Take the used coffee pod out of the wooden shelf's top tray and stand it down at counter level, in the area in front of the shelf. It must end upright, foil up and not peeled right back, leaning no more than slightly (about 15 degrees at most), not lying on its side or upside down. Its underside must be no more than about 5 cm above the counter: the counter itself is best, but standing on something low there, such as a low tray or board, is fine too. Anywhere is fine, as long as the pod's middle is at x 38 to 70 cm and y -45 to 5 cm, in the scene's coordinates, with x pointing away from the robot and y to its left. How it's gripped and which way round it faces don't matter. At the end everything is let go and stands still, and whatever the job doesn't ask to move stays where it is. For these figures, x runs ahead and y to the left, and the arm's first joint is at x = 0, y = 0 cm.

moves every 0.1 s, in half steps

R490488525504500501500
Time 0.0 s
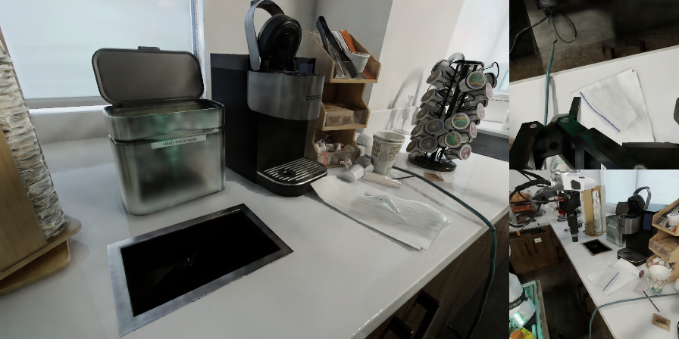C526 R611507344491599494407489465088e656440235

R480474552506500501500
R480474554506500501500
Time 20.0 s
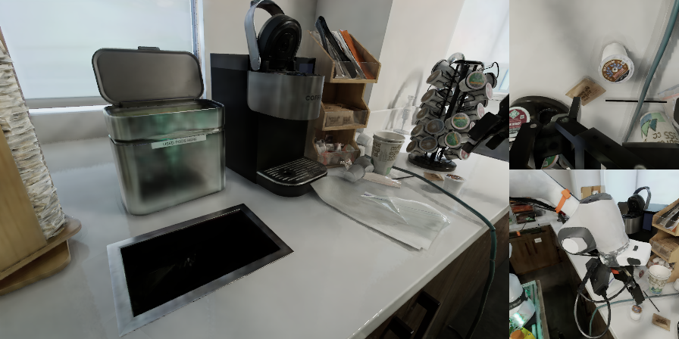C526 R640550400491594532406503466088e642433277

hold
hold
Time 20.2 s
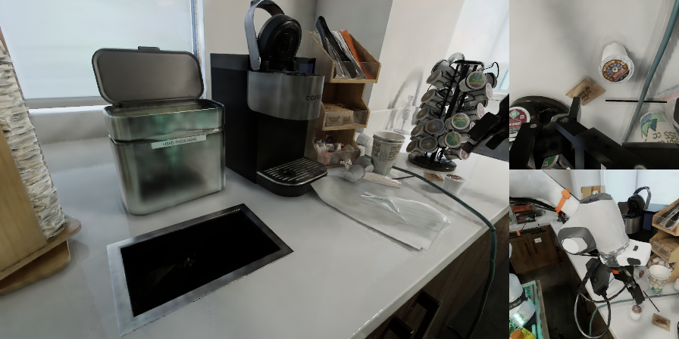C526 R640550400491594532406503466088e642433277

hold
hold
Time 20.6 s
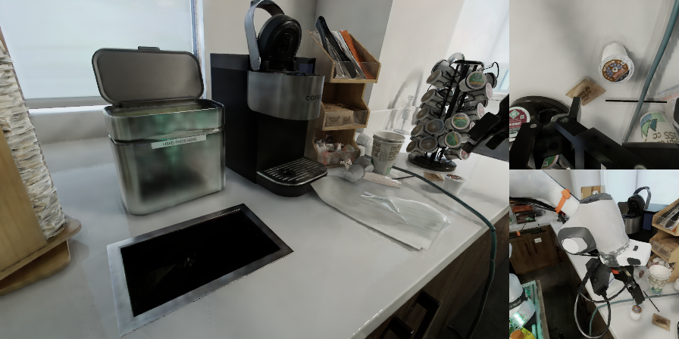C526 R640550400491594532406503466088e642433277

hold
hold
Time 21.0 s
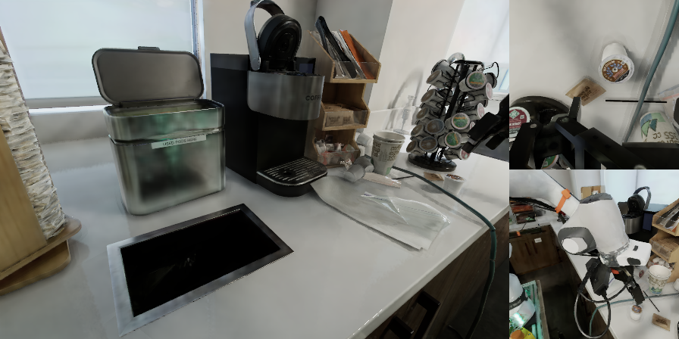C526 R640550400491594532406503466088e642433277

done
